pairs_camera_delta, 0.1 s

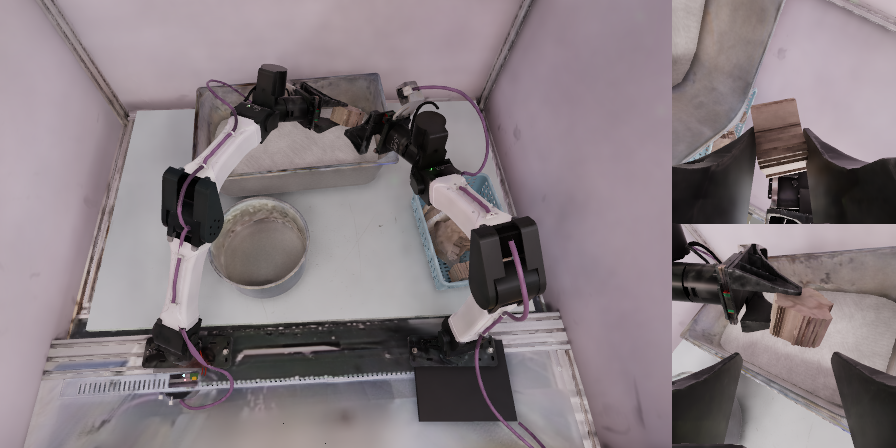R 63 -222 916, -64 -63 45, 73 -31 61, 84. L 7 -273 967, 79 -21 57, 19 -80 -57, 40. Camera 966, 1 -46 -89

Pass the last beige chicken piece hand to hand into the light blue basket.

R: position x=+1 y=-10 z=+16 rotation rx=-7.5 ry=-2.4 rz=+2.3 grip=+1 | L: position x=+0 y=+1 z=+3 rotation rx=-0.5 ry=-0.4 rz=+0.1 grip=-11
